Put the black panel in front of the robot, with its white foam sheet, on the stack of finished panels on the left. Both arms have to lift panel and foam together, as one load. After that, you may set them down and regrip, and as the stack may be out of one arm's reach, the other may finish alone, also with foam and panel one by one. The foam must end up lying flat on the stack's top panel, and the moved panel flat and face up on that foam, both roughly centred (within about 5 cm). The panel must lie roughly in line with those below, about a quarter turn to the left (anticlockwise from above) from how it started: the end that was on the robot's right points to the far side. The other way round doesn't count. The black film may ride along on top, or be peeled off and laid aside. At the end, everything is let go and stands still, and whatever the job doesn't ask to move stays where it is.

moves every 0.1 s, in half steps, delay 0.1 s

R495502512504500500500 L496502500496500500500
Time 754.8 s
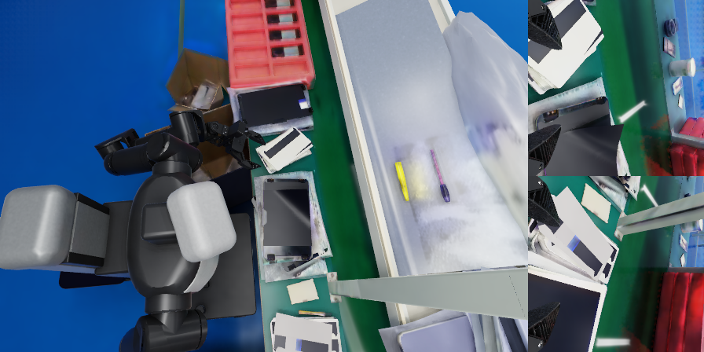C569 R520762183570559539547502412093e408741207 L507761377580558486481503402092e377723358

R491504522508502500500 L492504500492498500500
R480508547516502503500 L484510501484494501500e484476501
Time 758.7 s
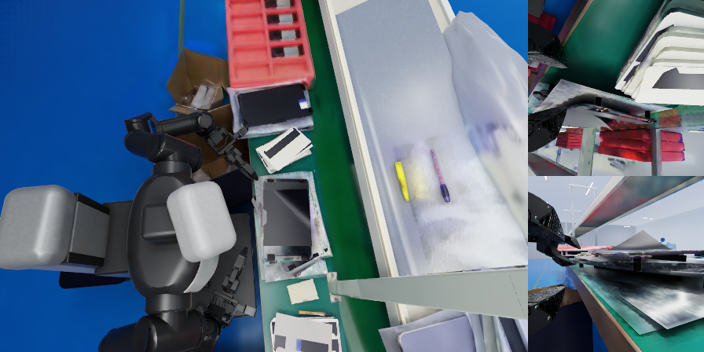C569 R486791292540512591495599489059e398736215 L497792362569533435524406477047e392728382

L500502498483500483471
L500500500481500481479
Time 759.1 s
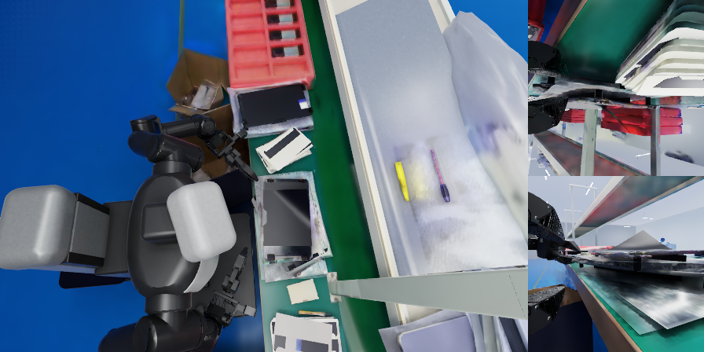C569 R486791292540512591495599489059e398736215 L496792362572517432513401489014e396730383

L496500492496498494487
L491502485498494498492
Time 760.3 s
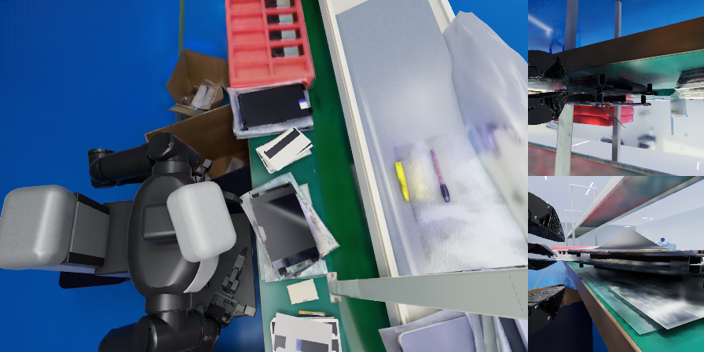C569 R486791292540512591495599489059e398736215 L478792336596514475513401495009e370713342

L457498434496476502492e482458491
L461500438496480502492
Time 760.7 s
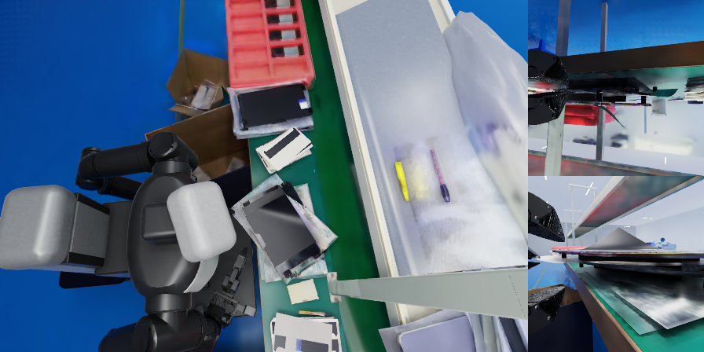C569 R486791292540512591495599489059e398736215 L471792326599514489514401498009e367707339

L493498488498496500520e499498522
L497496490498500500520
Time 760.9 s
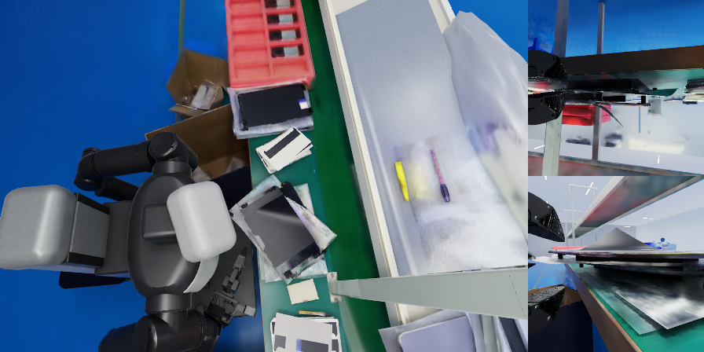C569 R486791292540512591495599489059e398736215 L470792324599514492514401499010e367706340

L500496496500500500540
L500496500500500500536e500504538
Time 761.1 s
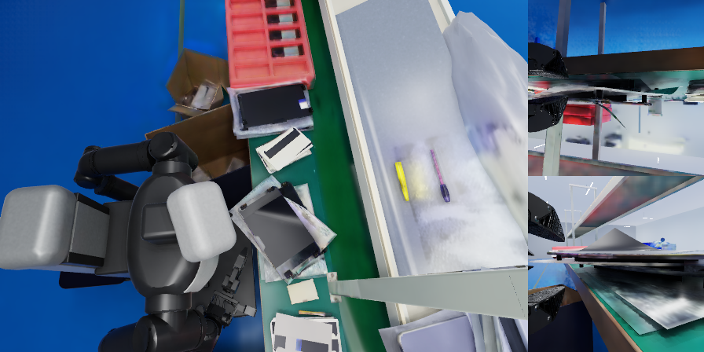C569 R486791292540512591495599489059e398736215 L470792324599514491513401499030e367707342

L500498500500500500526e500504538
L500498492498502500512
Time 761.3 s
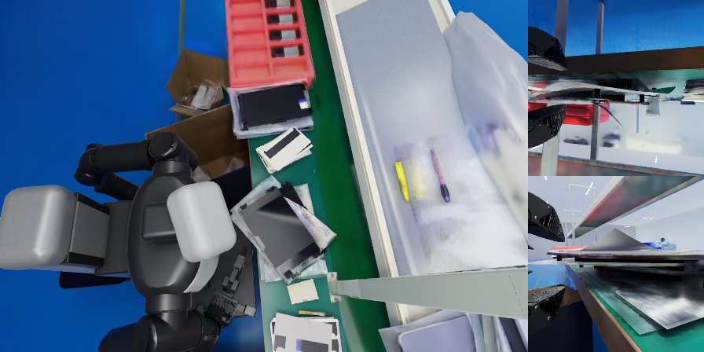C569 R486791292540512591495599489059e398736215 L470792325599514492513401498052e367707344

hold
hold
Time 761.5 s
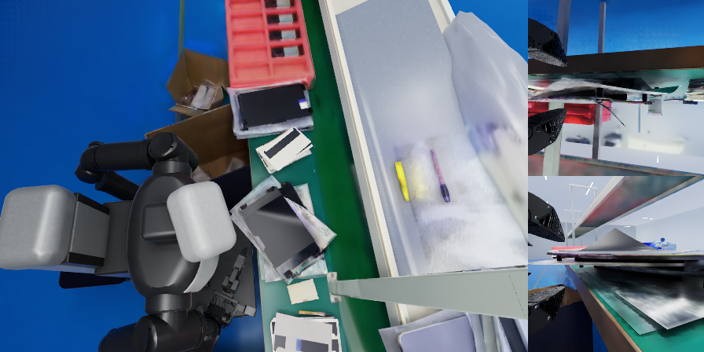C569 R486791292540512591495599489059e398736215 L470791324599513492513401499056e367707345

hold
hold
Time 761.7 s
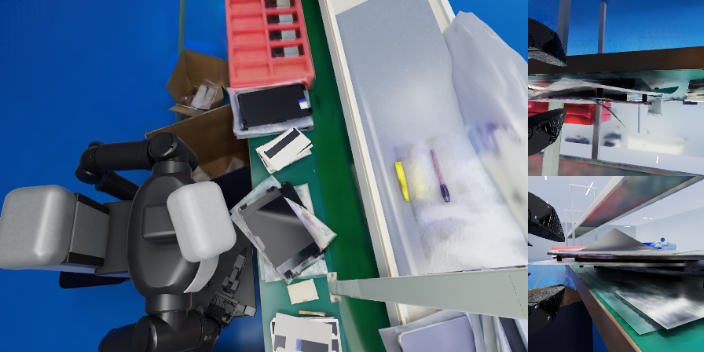C569 R486791292540512591495599489059e398736215 L470792324599514492514401499056e367707345

hold
hold
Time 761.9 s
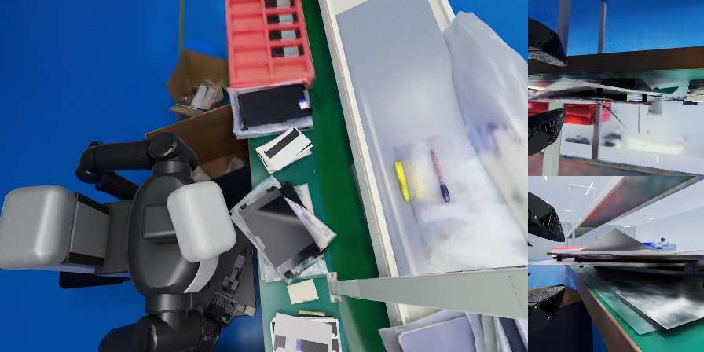C569 R486791292540512591495599489059e398736215 L470791324599514492514401499056e367707345

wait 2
R503500510
R509500522
R516498539e516512493 L514498499498522492500e518526581
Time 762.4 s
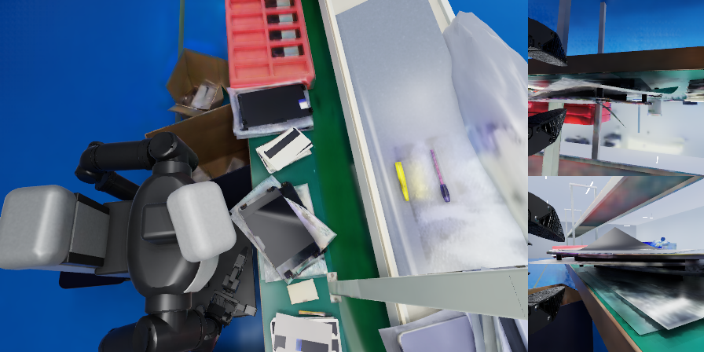C569 R487791293540512591495599489059e399736216 L470791324599514492514401499056e368708348

R521498549500498500500e521516489 L526498495499544482500e537548630
R515496553 L542496494499550478500
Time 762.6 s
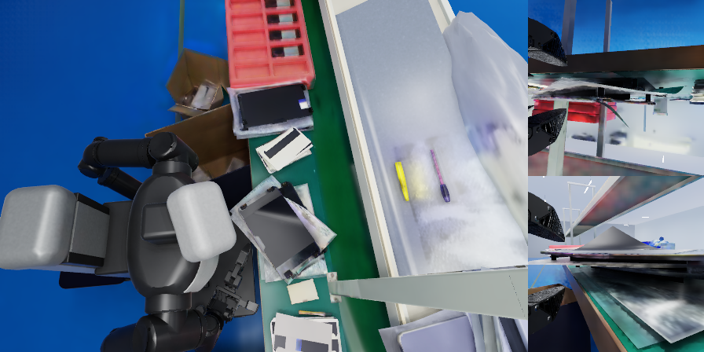C569 R489792298539513591495599488059e400738216 L473791323597508478508400499056e370711357

R519494551 L550500495497542482500
R521496551e520516501 L556498497499524490500
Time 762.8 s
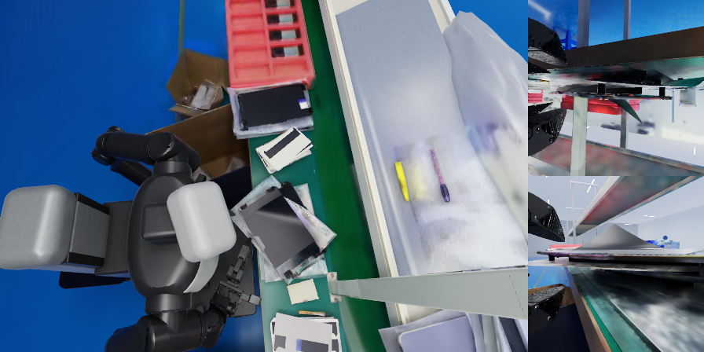C569 R491791303539513591495599488059e402740216 L477791322593502463502400500056e375716367

R521496553e524516493 L558500501500508496500
R510496543 L544498496
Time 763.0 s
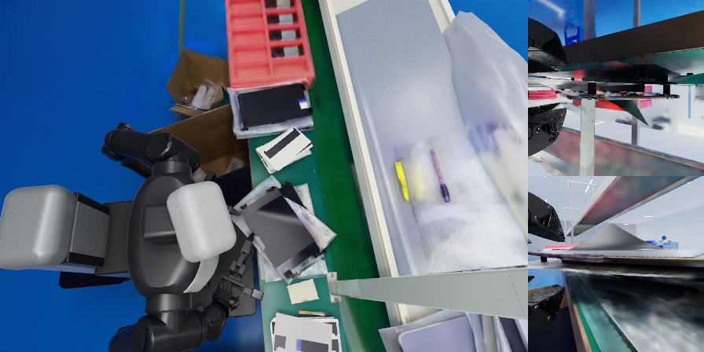C569 R493792308539513591495599488059e404741217 L483791322592501460501400500056e378719370

R508496532 L536496496
R507494516506502498480 L520496497500500500481
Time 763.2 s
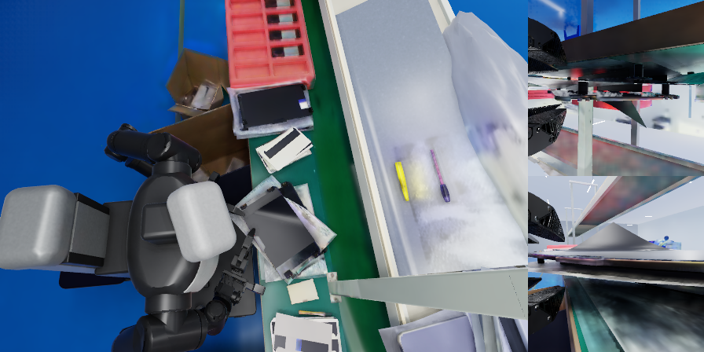C569 R494791311539513591495599488059e406742217 L486791322592501460501400500056e379721370

R504492506510500497480e522504463 L508492498500500498481
R500492502512500497466e527504451 L502490500500500500467
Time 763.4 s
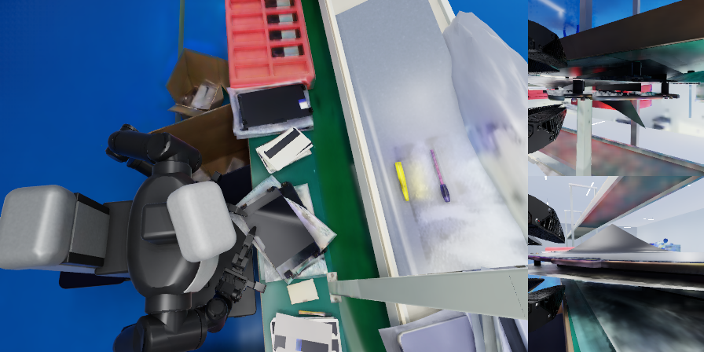C569 R495790312540509591496600492045e408743215 L487791322592500460500400500043e379721370

R494494502512498495476 L500490500500500500476
R494492506512498497464 L500492502500500500465
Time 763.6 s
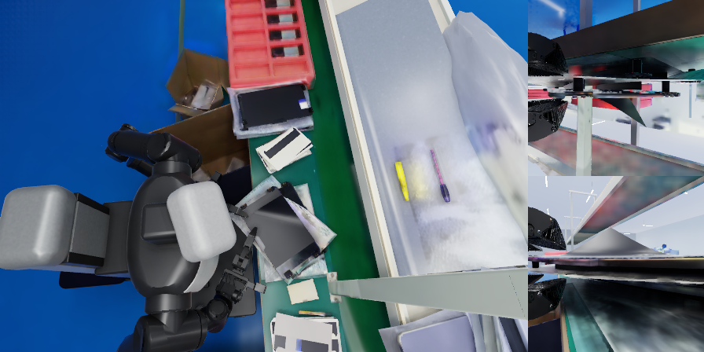C569 R495789312540504592498600496027e410743212 L487790322592501460501400500025e379721370

R498496502508500496474 L502494502500500498475
R500498502504500498483e513502481 L502498502500500500484
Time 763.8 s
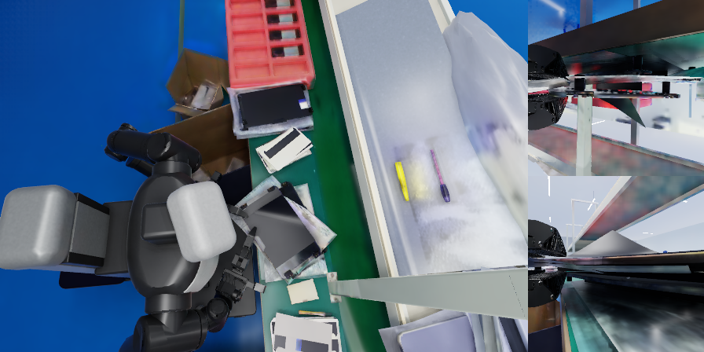C569 R495789312540501592500600499016e411744211 L487788322592500460500400500011e379720370

R498500502502500500485e511500481 L500504502502500500490
R498500502500498500485 L500504502502500500490e496500492
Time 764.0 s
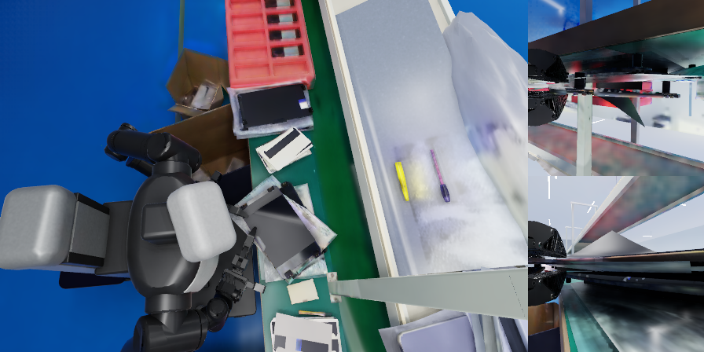C569 R495789312540500592500600500016e412744210 L487788322592500460500400500011e379720370

R498500502500498500485 L500504502502500500490
hold
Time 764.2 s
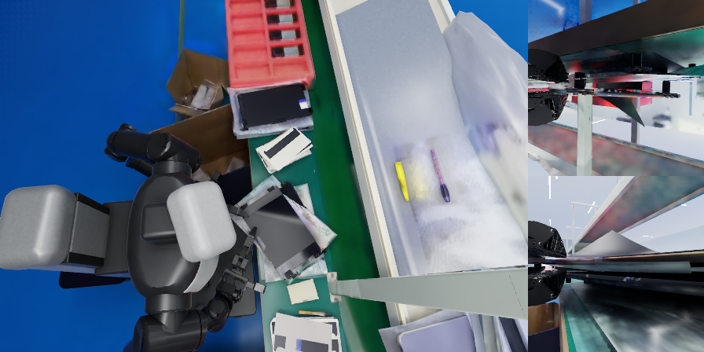C569 R495789312540500592500600500016e412744209 L487788322592500460499400500010e379720370

hold
hold
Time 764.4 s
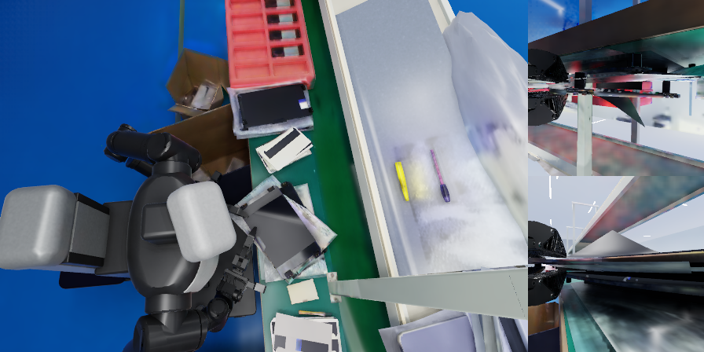C569 R495789312539500592500600500016e412744209 L487789322592500460499400499010e379720369

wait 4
R500484500 L502486500
R502468500 L502470500
R506440500 L506444500
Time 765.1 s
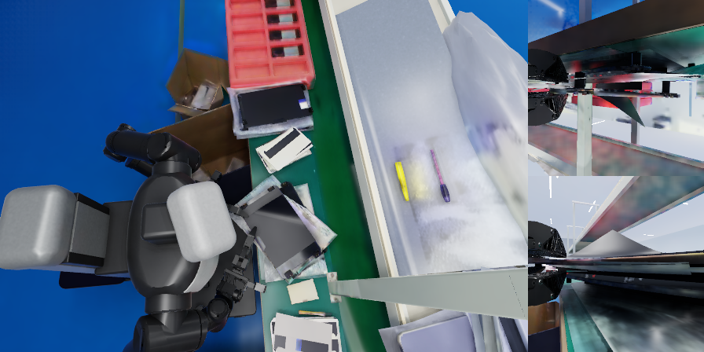C569 R495787312539501592500600499015e412743208 L487786322592500460500400499010e378718370

R510422501 L510426501
R518410503e497488476 L518414501498498500491
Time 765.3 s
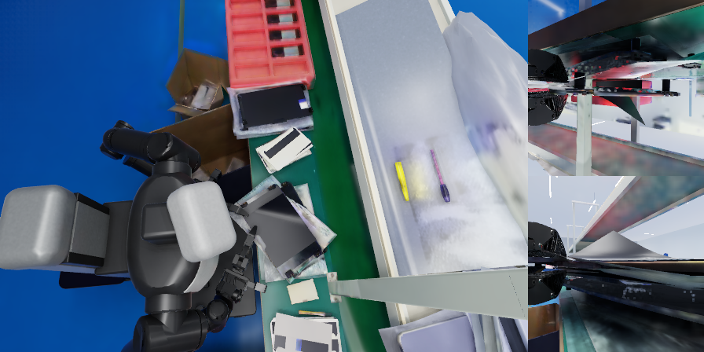C569 R496781312539502592499600499014e411742207 L488780322592501460500400499010e376714371

R524406505e505494476 L524410503
R535396512502498498488 L535398512
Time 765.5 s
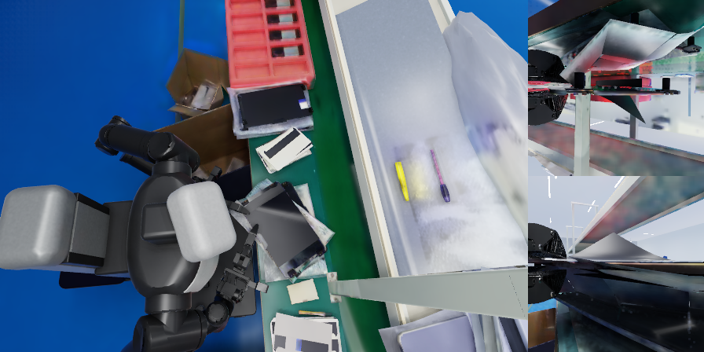C569 R498773312539502592499600498012e411742205 L490772322592502461502400500008e375710373

R547386518504496498489 L547390518500498496493e486456507
R553384525504494496489 L551386523500496496493e488460501
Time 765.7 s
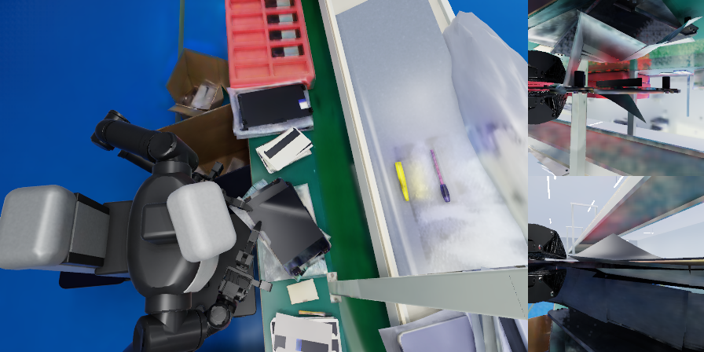C569 R502763314538503592497600498012e413743205 L495762324592502461502400500008e373705374

R553388529504494494490 L551390527500494496493
R548392537502492494490 L546396534500492496493
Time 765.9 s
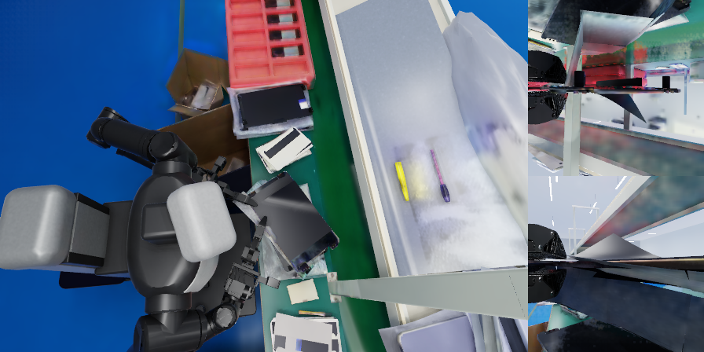C569 R507753317536502593498600499010e418746207 L499753327593502463502400500008e372701375

R544398544502492496491e583534514 L542400540500490494493
R539404556504488496492e599534517 L535406552500488494493
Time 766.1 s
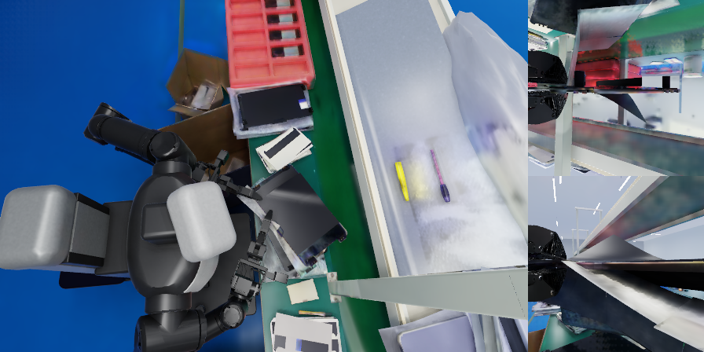C569 R512744321533502594498600498009e426750209 L504744331594502466502400500008e372698376

R535412566504486496492 L531412560500486496493
R526428575502484496492 L522428569500486496493
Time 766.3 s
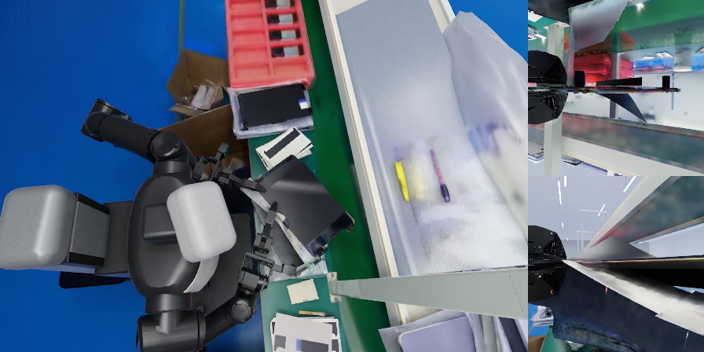C569 R515736327529502596498600499009e435753212 L507736337596502471502400500008e371693377

R520440581502484496492e604516537 L516440573502486496493
R511454593502484498492e606508538 L508452587502486496493e487458481
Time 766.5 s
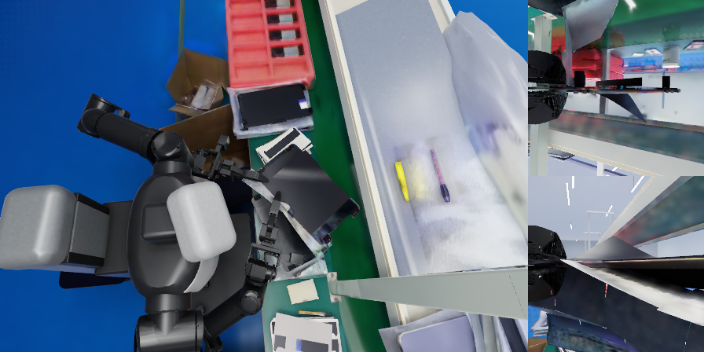C569 R517731335523501597499600499009e445755216 L508731344597502476502400501008e371689377

R507460604502484498492 L503458596502484496493e485458475
R503468604502484498492 L499466596504484496493
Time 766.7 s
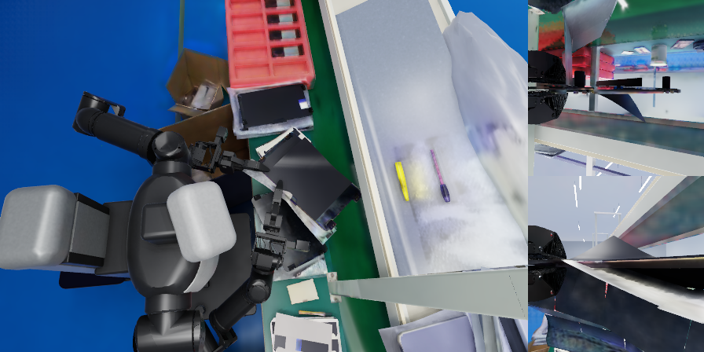C569 R518728346518501598499600499009e455755222 L508728354598501481502400501008e370685375

R501474598502486498492e587490553 L499474592502486496493
R497484588500488498492e582484536 L496482582502490498493
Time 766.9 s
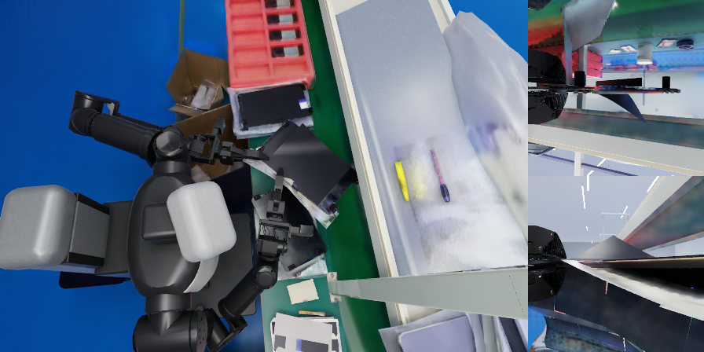C569 R518726356513501599499600500009e463755227 L508726364599501487501400501008e369681375

R496488580500488498492 L496486574502490498493e495492490
R496490574500490498492 L497488566502490498493e495500488
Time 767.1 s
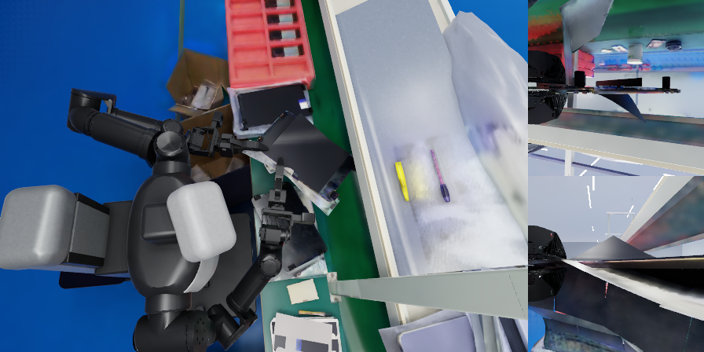C569 R518725364509501600499600499009e469753231 L508725371600502490502400501008e369680374

R496490568502492500492 L497488562502492496493
R497490552502494500492e555478515 L498488546502494496493
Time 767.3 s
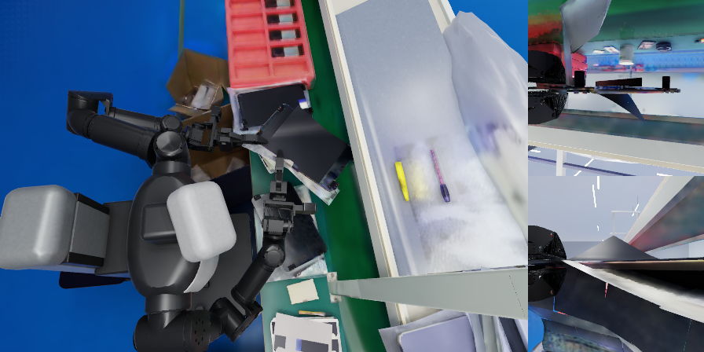C569 R518725370507501600499600499009e474752235 L507725378600502494502400500008e369680374

R498492536502494498492e556476497 L498490532
R497494516 L499492512
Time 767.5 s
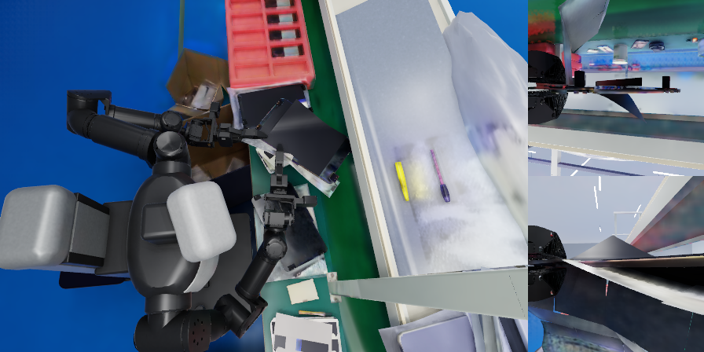C569 R518725374505500600499600500009e478750236 L507725381600501495501400500008e369679374

R500496506 L500492502
R500494502 L502492498
